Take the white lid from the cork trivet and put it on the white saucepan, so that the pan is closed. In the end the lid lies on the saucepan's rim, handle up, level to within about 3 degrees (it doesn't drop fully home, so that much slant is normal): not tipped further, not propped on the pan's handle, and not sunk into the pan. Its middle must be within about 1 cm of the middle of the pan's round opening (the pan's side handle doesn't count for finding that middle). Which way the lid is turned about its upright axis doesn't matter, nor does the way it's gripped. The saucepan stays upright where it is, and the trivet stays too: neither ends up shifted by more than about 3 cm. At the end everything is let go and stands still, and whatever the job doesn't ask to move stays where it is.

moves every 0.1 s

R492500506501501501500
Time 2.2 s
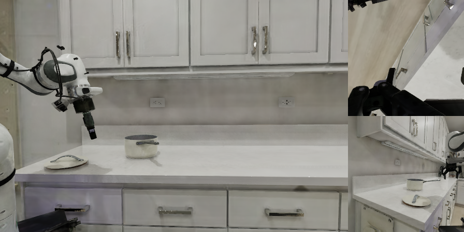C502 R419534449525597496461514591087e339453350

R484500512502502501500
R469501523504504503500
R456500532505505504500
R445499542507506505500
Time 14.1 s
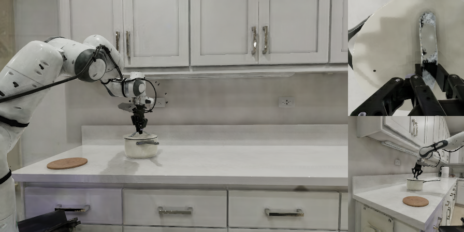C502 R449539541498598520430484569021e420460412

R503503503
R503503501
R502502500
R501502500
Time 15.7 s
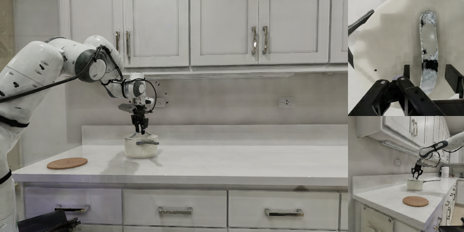C502 R450540542499598521430485569050e420460412

hold
hold
hold
hold
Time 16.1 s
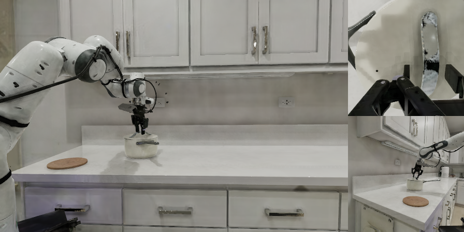C502 R450540541499598520430485569050e420460412

R499491499501499500537
R499482497501499500537
R499467489500499500534
R499455479500500500524
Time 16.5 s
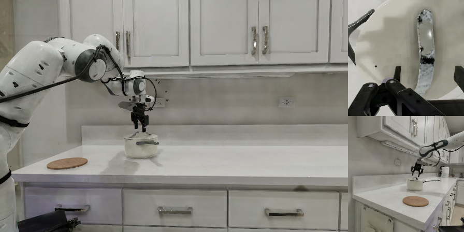C502 R450535541499598521430485570077e419459411

R498452468500499500515
R497454459500499500505
R497465455
R496477454
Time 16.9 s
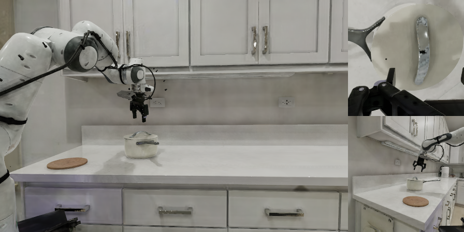C502 R450521534497597522431482570087e415453405

R496489461498498498500
R496495467498498498500
R497500476499498498500
R497502482
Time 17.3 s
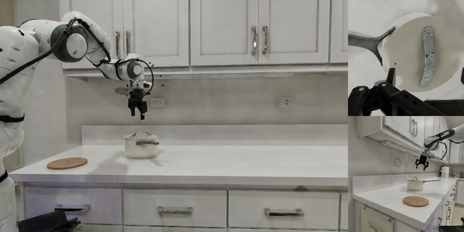C502 R449518528498598521431484570087e410449400

R498503487
R499503490
R499502492
R500502492
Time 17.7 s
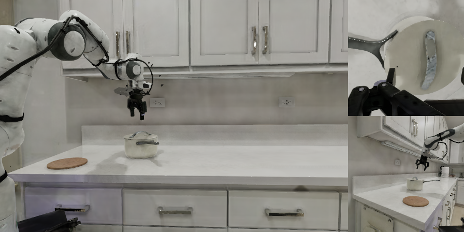C502 R449519526498598520430484570087e409448399

R501501494
R501500496
hold
hold
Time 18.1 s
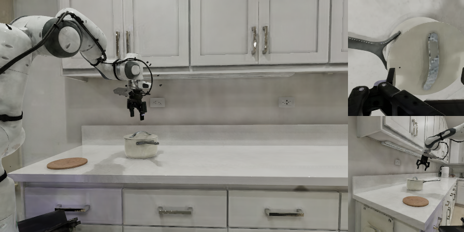C502 R449519524499598521429485569087e407447398

hold
hold
hold
hold
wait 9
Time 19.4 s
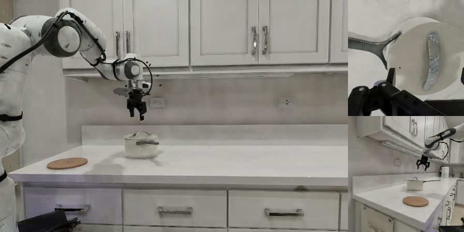C502 R449519524499598521429485569087e406447398

hold
hold
hold
hold
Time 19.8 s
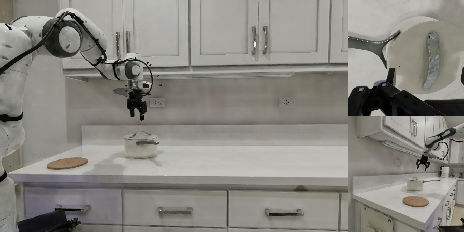C502 R449519525499598521430484569087e407447398

hold
hold
hold
hold
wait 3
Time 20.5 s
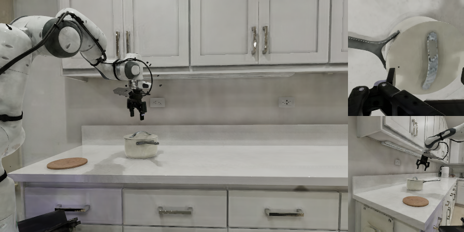C502 R449519525499598521429484569087e407447398

hold
hold
hold
hold
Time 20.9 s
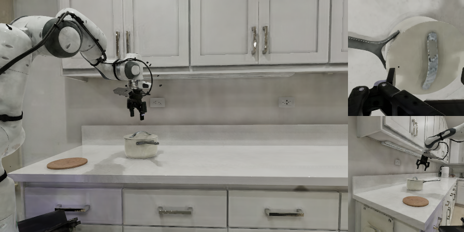C502 R449519525499598521429484569087e407447398

hold
hold
hold
hold
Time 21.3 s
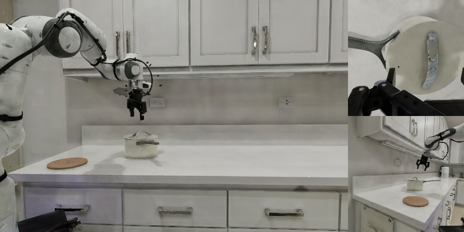C502 R449519525499598521429484569087e407447398

done
